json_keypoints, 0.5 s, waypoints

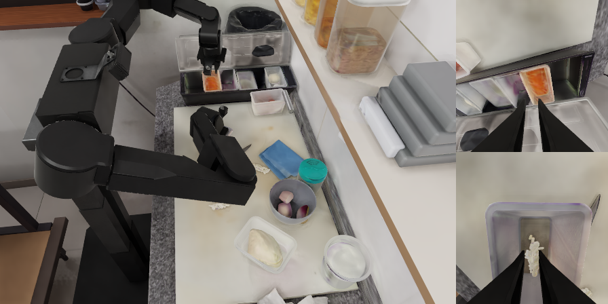R 307 143 57, 11 20 -97, 84 -55 -2, 20. L 330 415 180, 4 17 -98, -96 27 0, 18. Camera 266 -625 922, 7 64 -77, 99 -12 0
{"right": {"points": [293.8, 118.3, 174.1, 290.5, 153.7, 57.8, 324.3, 131.7, 57.1]}, "left": {"points": [324.8, 395.2, 298.7, 311.6, 420.4, 180.5, 348.8, 410.2, 180.4]}}

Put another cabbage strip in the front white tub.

{"right": {"points": [298.4, 117.5, 215.0, 295.9, 155.0, 98.8, 333.4, 130.0, 98.7]}, "left": {"points": [324.8, 395.0, 298.6, 311.0, 420.4, 180.5, 349.3, 409.8, 180.4]}}
